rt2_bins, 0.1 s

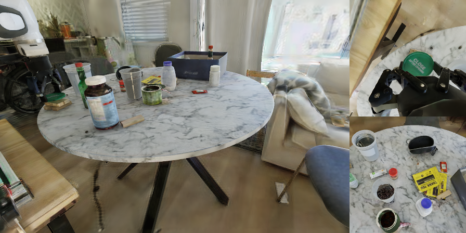R 295 156 44, 0 0 -100, 81 58 0, 86. Camera 82 -643 284, 69 55 -47, 60 -80 -4

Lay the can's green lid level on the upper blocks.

0 128 127 128 127 127 127 56
